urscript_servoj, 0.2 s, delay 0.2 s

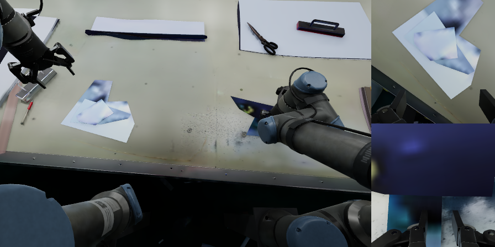R joints -76 -96 -135 -39 90 35, 412 -362 20, 1 0 -100, -36 -93 0, 32. L joints -62 -82 -103 -85 90 -9, 444 414 289, 0 0 -100, 58 -81 0, 87. Camera 72 0 757, 43 1 -90, 1 -100 -1
servoj([-1.3210, -1.6769, -2.3557, -0.6743, 1.5707, 0.6069]) # right
rq_move(163) # right
servoj([-1.0878, -1.4375, -1.7907, -1.4834, 1.5769, -0.1503]) # left
rq_move(1) # left

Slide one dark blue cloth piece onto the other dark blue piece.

servoj([-1.3203, -1.6851, -2.3590, -0.6630, 1.5697, 0.6074]) # right
rq_move(162) # right
